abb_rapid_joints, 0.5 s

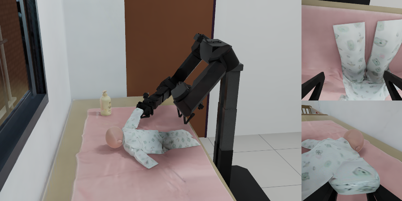R joints -33 16 66 -86 -30 -6 11, 463 95 122, 62 76 -21, 79 -61 12, 42. L joints 57 -36 -96 128 40 -78 -88, 207 152 113, 21 3 -98, -11 99 1, 99. Camera 583 1779 832, -11 -93 -34, -99 11 0
T_ROB_R: MoveAbsJ [-32.9,15.9,65.9,-85.9,-29.6,-6.4,10.7], vmax, fine, tool0;
T_ROB_R: g_MoveTo 42.0;
T_ROB_L: MoveAbsJ [57.4,-36.2,-96.3,128.3,39.6,-78.3,-87.9], vmax, fine, tool0;
T_ROB_L: g_MoveTo 99.4;

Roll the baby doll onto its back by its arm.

T_ROB_R: MoveAbsJ [-36.2,15.2,65.3,-91.0,-30.4,-7.7,17.0], vmax, fine, tool0;
T_ROB_R: g_MoveTo 0.0;
